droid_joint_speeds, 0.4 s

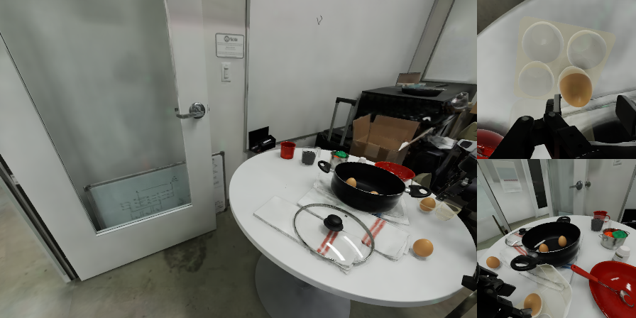R joints -69 36 22 -153 -19 191 -38, 355 -207 84, 26 12 -96, -10 99 10, 55. Camera 338 711 516, 72 -52 -46, -58 -81 1

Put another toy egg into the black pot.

[0.13, 0.09, -0.09, 0.05, 0.04, 0.08, -0.01, 0.34]
